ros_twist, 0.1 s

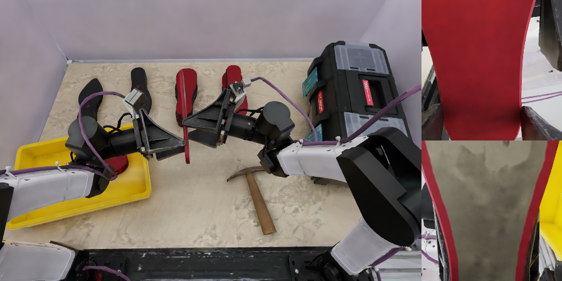R 298 38 223, 26 96 8, 21 2 -98, 90. L 259 59 215, 26 -97 4, -22 -2 97, 49. Camera 0 -7 694, 49 -1 -87, -1 -100 0

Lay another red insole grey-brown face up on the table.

right_twist: {linear: {x: 0.000, y: 0.000, z: 0.000}, angular: {x: 0.00, y: 0.00, z: 0.00}}
right_gripper: {position: 0.050}
left_twist: {linear: {x: 0.000, y: 0.000, z: 0.000}, angular: {x: 0.00, y: 0.00, z: 0.00}}
left_gripper: {position: 0.009}
